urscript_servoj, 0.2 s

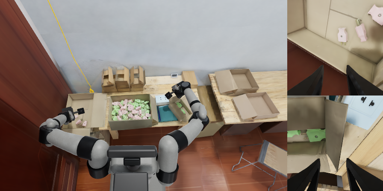R joints -56 41 -52 -63 -34 -14 -71, 553 -327 115, 9 -16 -98, 89 45 1, 42. L joints -68 63 -101 -71 21 12 -11, 418 497 73, 44 24 -87, -83 -26 -49, 36. Camera -163 -34 1239, 54 -2 -84, -2 -100 1
servoj([-0.9720, 0.7094, -0.9027, -1.1039, -0.5970, -0.2503, -1.2350]) # right
rq_move(137) # right
servoj([-1.1906, 1.1001, -1.7654, -1.2417, 0.3641, 0.2079, -0.1896]) # left
rq_move(152) # left

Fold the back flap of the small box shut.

servoj([-0.9351, 0.7105, -0.9103, -1.0984, -0.6107, -0.2542, -1.1974]) # right
rq_move(132) # right
rq_move(153) # left
